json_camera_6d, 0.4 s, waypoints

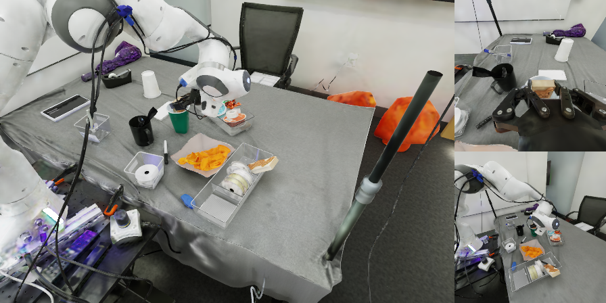R -203 -199 1055, -78 8 62, 47 -58 66, 52. Camera 717, 0 -73 -68
{"arm": {"position": [-0.203, -0.199, 1.055], "rotation": [-0.413, -0.809, -0.418, 0.467, -0.583, 0.665], "gripper": 0.052}}

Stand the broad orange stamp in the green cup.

{"arm": {"position": [-0.201, -0.199, 1.064], "rotation": [-0.418, -0.806, -0.418, 0.469, -0.586, 0.661], "gripper": 0.012}}
